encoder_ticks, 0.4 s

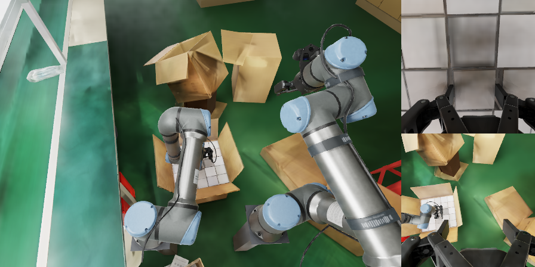R joints -72 -54 -111 -78 81 15, 375 -312 1162, 47 -1 -88, 0 -100 1, 88. L joints -100 -169 -100 -1 90 71, 495 31 332, 0 0 -100, -99 -15 0, 69. Camera -176 49 1725, 56 -3 -83, -5 -100 0
1229,1428,783,1165,2974,2215,88,911,127,914,2033,3070,2851,69

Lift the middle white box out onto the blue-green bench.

1229,1428,783,1165,2974,2215,88,911,145,900,2031,3070,2851,68
